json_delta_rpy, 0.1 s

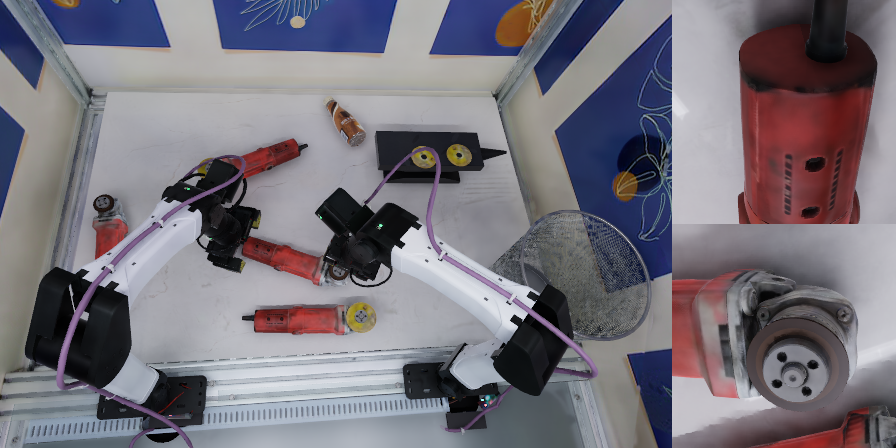R 230 -77 143, 13 13 -98, -41 -89 -17, 39. L 293 124 93, 4 -31 -95, 93 -32 15, 81. Camera -18 23 925, 39 -10 -91, -6 -99 9

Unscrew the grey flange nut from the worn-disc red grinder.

{"right": {"position": {"x": 0.5, "y": 0.9, "z": -6.3}, "rotation": {"roll": -0.9, "pitch": 0.7, "yaw": 0.3}, "grip": 0.42}, "left": {"position": {"x": 2.2, "y": -1.4, "z": -3.5}, "rotation": {"roll": 0.3, "pitch": 0.6, "yaw": -0.5}, "grip": 0.86}}
